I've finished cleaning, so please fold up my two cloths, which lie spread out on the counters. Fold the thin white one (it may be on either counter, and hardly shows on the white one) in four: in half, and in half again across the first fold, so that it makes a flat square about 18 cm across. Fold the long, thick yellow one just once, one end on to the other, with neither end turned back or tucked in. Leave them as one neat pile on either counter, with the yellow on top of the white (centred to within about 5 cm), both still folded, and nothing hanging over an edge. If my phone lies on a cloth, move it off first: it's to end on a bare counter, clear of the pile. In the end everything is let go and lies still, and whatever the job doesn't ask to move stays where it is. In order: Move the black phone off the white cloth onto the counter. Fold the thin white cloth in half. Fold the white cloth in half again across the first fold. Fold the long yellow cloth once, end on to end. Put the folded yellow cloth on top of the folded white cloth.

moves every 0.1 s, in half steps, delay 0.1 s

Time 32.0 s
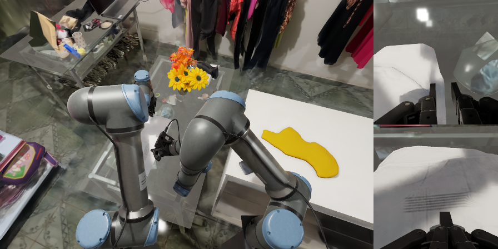C556 R452748379428565525533500595000 L445753444501600500532500595021

hold
hold
L500502500500500500479
L500502500500500500479
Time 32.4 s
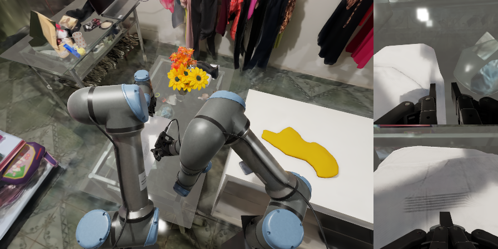C556 R452748379428565525533500595000 L445753444501600500532500595021

L500502500500500500480
L500502500500500500492
L500502500500500500492
L500500500500500500492
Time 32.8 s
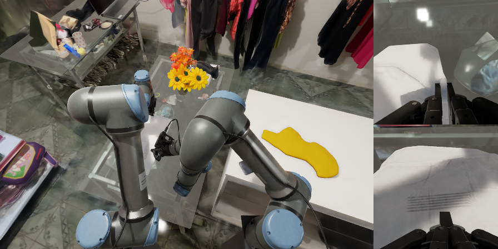C556 R452748379428565525533500595000 L445753444501600500532500595009

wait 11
R500502500
R498504501
R498504501500498500500
R498504499
R498506499501496502500
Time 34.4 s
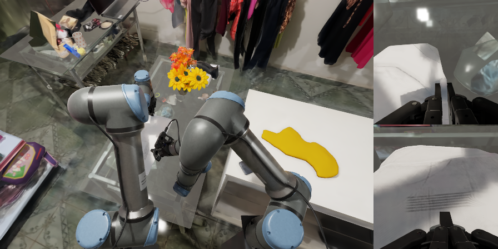C556 R451748379427564524532500595000 L445753444501600500532500595009

R498506501
R498506501500496500500
R500504500
R500504500
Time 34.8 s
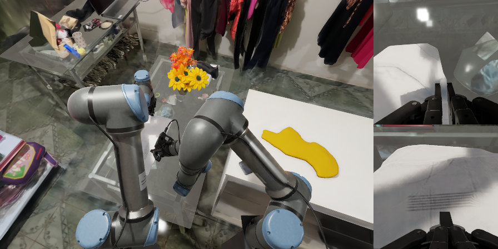C556 R451749378427564523530500595000 L445753444501600500532500595009

R498502501
R498504501
R501506502
R500504500
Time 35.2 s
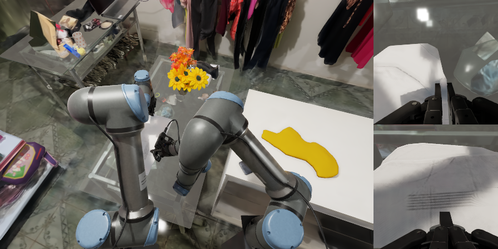C556 R451750378427564523530500595000 L445753444501600500532500595009

R500504500
R500504500
R500506500
hold
